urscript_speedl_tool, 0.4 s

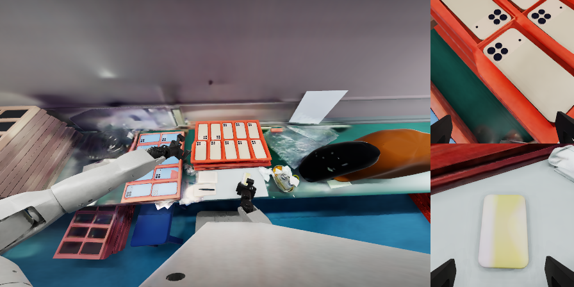R 214 872 179, 23 64 73, 95 0 -31, 72. L -196 693 368, 44 72 54, 77 1 -63, 85. Base. Head 0 60. Camera 929, 0 86 51, 100 0 0

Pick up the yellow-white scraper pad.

speedl(in_tool([-0.009, 0.008, 0.013, -0.06, 0.01, 0.03]), a=5) # right
rq_move(48) # right
speedl(in_tool([0.000, 0.000, 0.000, 0.00, 0.00, 0.00]), a=5) # left
rq_move(15) # left
set_base([0.000, 0.000, 0.000])
set_head([0.00, 0.00])
